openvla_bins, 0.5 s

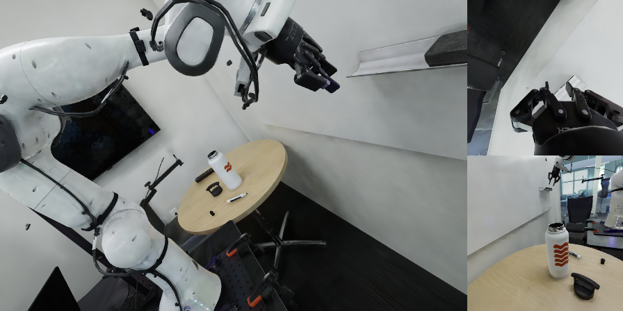R 201 -158 464, 84 38 38, 13 -84 53, 46. Camera 598, -55 -75 -37

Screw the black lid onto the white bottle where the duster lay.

96 136 177 83 110 110 136
